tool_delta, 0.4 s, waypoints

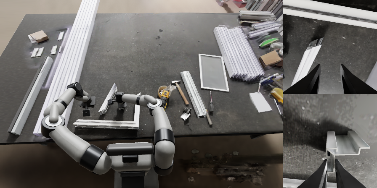R -139 1143 576, -1 100 1, -13 -1 99, 12. L -350 1005 499, -1 100 0, -99 -1 -12, 31. Camera 1194, 1 85 52, 100 -1 0

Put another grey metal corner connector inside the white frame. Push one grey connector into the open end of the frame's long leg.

R498499502500499501515 L500500500500500500501
